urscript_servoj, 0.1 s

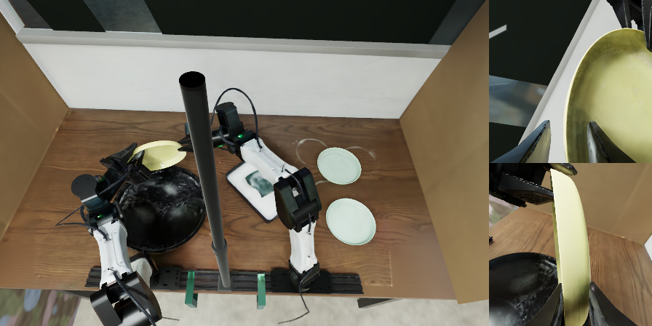R joints 33 112 94 -9 -61 -40, 349 151 285, -12 97 -23, 95 18 27, 19. L joints 31 50 28 31 56 56, 299 267 328, 90 -42 9, -12 -44 -89, 29. Camera -168 -39 987, 55 -1 -84, 2 -100 3
servoj([0.5704, 1.9562, 1.6398, -0.1583, -1.0692, -0.6984]) # right
rq_move(203) # right
servoj([0.5417, 0.8690, 0.4965, 0.5368, 0.9751, 0.9801]) # left
rq_move(177) # left

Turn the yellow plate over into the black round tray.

servoj([0.5702, 1.9709, 1.6437, -0.1683, -1.0819, -0.7099]) # right
rq_move(255) # right
servoj([0.5659, 0.8428, 0.4610, 0.5566, 0.9820, 0.9732]) # left
rq_move(228) # left
